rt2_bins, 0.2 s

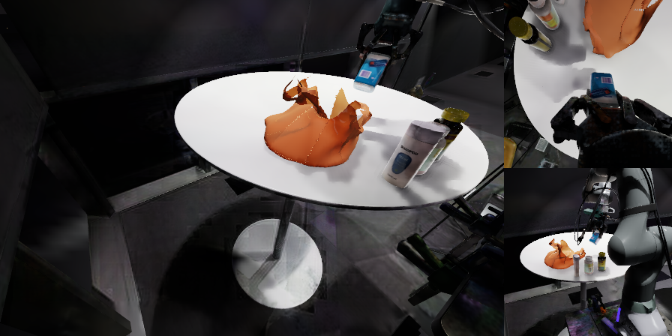R 612 -86 133, 0 15 -99, 92 38 6, 58. Camera 289 524 253, 64 -44 -62, -54 -84 4

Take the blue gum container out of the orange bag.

0 120 96 125 88 119 100 203
